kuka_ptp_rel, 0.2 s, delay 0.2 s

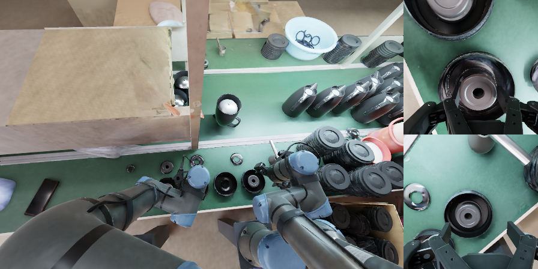R joints -84 -78 -157 -35 90 50, 249 -355 107, -1 1 -100, -71 -71 0, 87. L joints -117 -110 -144 -16 90 -103, 254 -30 33, 0 1 -100, 97 -26 0, 62. Camera 162 -2 896, 40 -9 -91, -10 -99 5

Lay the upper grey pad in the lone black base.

R: PTP_REL {A1 -1.11, A2 1.49, A3 1.07, A4 -2.55, A5 0.01, A6 -1.11}
R: GRIP(87.2)
L: PTP_REL {A1 0.06, A2 0.13, A3 0.01, A4 -0.06, A5 -0.01, A6 0.07}
L: GRIP(81.7)
